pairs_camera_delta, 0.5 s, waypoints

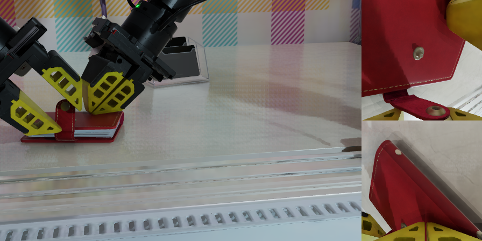R -102 -19 573, -57 82 -9, 67 52 53, 0. L -123 -8 505, 66 66 37, 70 -72 4, 26. Camera 180, -1 -95 -30

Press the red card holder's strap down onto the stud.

R: position x=+3 y=+4 z=+1 rotation rx=+0.4 ry=+0.5 rz=-1.0 grip=+1 | L: position x=-4 y=-12 z=+24 rotation rx=+2.5 ry=-0.3 rz=+0.0 grip=-16
